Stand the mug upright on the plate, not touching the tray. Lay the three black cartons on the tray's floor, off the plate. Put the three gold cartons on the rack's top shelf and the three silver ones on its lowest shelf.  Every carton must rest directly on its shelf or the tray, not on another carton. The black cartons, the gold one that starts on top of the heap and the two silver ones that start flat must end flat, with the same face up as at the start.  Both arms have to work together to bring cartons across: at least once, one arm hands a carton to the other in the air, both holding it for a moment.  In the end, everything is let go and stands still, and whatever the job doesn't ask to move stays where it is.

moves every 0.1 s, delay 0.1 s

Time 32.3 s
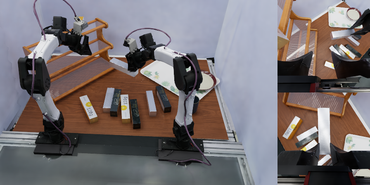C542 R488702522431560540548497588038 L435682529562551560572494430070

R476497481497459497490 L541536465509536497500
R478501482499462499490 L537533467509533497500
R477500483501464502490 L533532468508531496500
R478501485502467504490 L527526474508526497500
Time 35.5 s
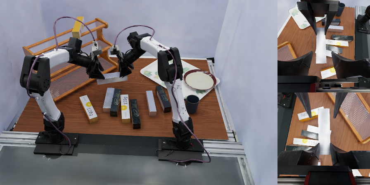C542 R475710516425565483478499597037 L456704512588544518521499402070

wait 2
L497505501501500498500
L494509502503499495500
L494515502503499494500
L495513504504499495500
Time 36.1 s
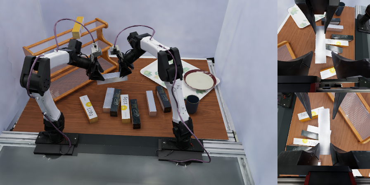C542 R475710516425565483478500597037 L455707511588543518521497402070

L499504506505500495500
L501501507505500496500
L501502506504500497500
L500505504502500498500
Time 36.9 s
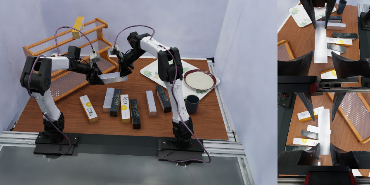C542 R475710516426565484478499598037 L455714512590540520521501402070

L500505502
L500502503
L500500503
L500499503
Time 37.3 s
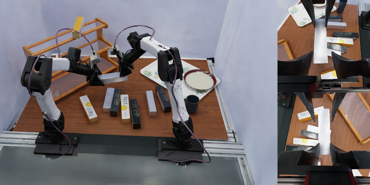C542 R475711516426565484478499598037 L455715512590539520521501402070

L500499502
hold
hold
hold
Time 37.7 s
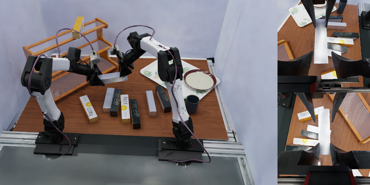C542 R475711516426565484478499598037 L455715512590539520521501402070

hold
hold
hold
hold
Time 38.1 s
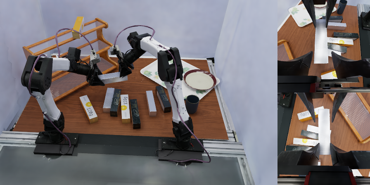C542 R475711516426565484478499598037 L455715512590539520521500402070

L500499500500500500460
L500499501500500500460
L500499501500500500460
L500500500500500500461
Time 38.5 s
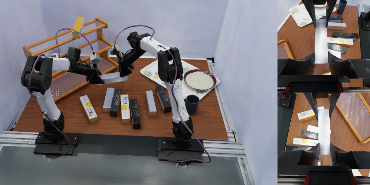C542 R475711516426565484478500598037 L455715512590538520521500402040

L500499501501500500461
L500499501501500500462
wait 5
R500500500500499500539
R500500500500499500539
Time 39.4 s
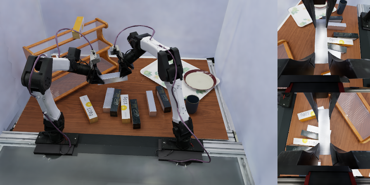C542 R475711516426565484478500598038 L455715512590538520521500402040

R499500500500499500537
R499500500500500500505
hold
hold
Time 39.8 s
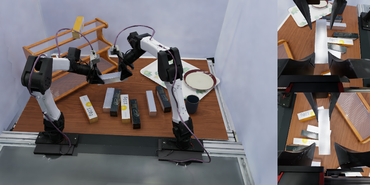C542 R475711516426565484478500598075 L455715512590538520521500402040

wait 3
R510500500498500498500
R520499499497500496500
R533495502498500497500
R544492507500502498500
R560494504501506498500 L499493510504493499490
R569493496502509498500 L498487520509487499490
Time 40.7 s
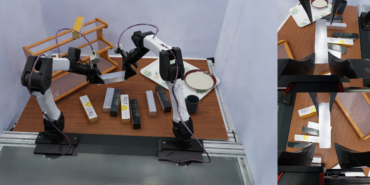C542 R483710517427566484479501598075 L455715512590538520521501402040

R578496481501512498500 L494488525509477499490
R581499475502514498500 L490488526507470500490
R582506472501516498500 L489487525505463499490
R581512474501518498500 L488487526504459498490
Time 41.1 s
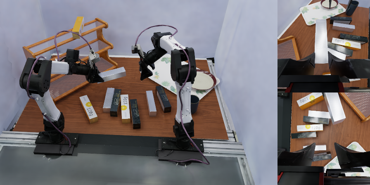C542 R506708513427568494494502600075 L453715517585538538539505408040

R579516475501518497500 L486489527503456497490
R578517474501518497500 L482490528502453496490
R577516473501518497500 L477492530502452495490
R577517471500518497500 L474494530502451494490
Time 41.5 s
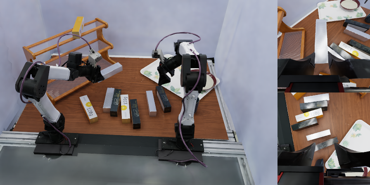C542 R532710505428569511516501599075 L451716522566539564568504427040

R573517469498517497500 L471497529502451494490
R569518467497516497500 L469499528501450494490
R559518467496514498500 L469505525500451495490
R553517467496513498500 L468510522498451496490
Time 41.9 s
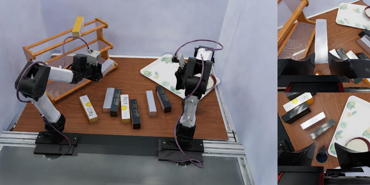C542 R559713499435569532541496591075 L444720527534542584593501463040

R543516471496510499500 L468507519498451497490
R537516474496509499500 L469500518499450498490
R523520478495506500500 L471494514500451499490
R512525479493503502500 L471494508500451501490
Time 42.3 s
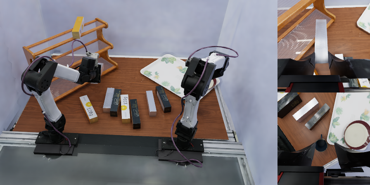C542 R573715494442570541552493585075 L439726531499549587600499501039

R502523483493501502500 L472494503500453503490
R500518488494500502500 L473493499500454504490
R500514491495500502500 L475490498501458505490
R501513492495500502500 L476487496502461506490
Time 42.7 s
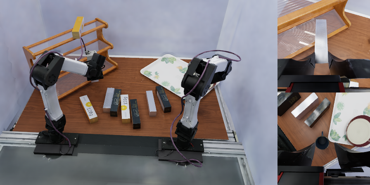C542 R574718492442571540553495585075 L436726534472552581594499533039

R501512492495500502500 L477486494503467507490
R500512492495500502500 L478486493504471508490
R500511492495500502500 L480486496505476508490
R499508494496500501500 L483485500507479508490
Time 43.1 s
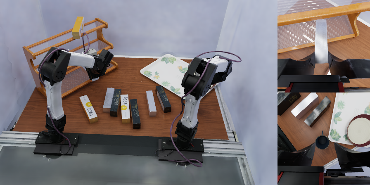C542 R574719491441571539553497585075 L434725535453554569582498557040

R499504496 L480487503507483510490
R499501498 L477490504506487511490
L478490501505490512490
L481488501505493511490
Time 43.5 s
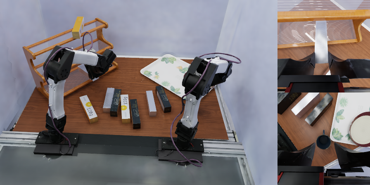C542 R574721490441572537553499585075 L433727536445554564575496567040

L482485501505493511490
L483484501505494511490
L484485501505494511490
L484485500504494511490
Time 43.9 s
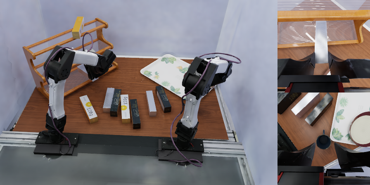C542 R574721490441572537553499585075 L432727536444553564574496567040

L485485501504495510490
L487487501504496509490
L489490500504497507490
L492492500503498506490
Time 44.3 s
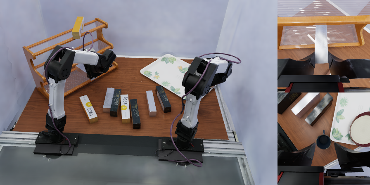C542 R574721490441572537553499585075 L430725536440549563572499569040

L495495500502498504490
L497497500
hold
hold
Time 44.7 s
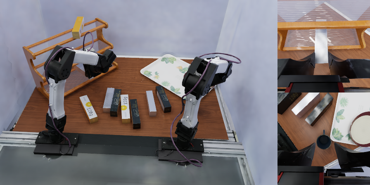C542 R574721490441572537553499585075 L428723536436545563571501571040

hold
L502501501
hold
L501502500
